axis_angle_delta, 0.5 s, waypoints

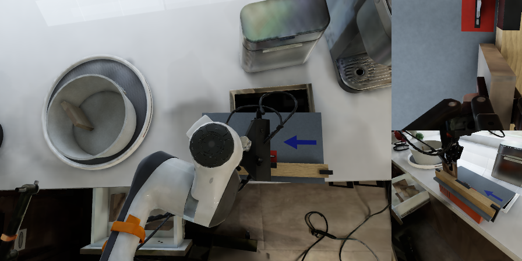R 511 -149 165, 3 -4 -100, -100 -5 -3, 17. Camera 456 -173 881, 17 17 -97, 9 -98 -16

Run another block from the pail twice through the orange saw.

position: 0.1 0.2 -0.4; rotation: 0.87 0.18 0.46 1.8; gripper: 4.0
